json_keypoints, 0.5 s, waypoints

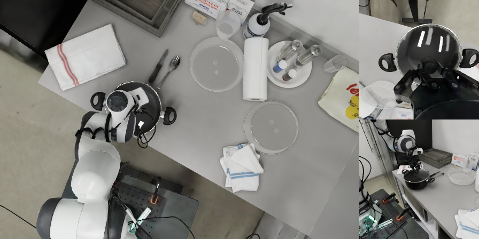R 475 99 149, 3 0 -100, -6 100 0, 46. Camera 394 -134 1544, 7 2 -100, 33 -94 1
{"arm": {"points": [471.1, 98.6, 268.9, 477.2, 66.4, 148.9, 473.3, 131.8, 149.1]}}

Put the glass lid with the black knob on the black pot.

{"arm": {"points": [470.1, 99.1, 276.9, 475.6, 47.6, 156.8, 469.5, 151.4, 157.1]}}
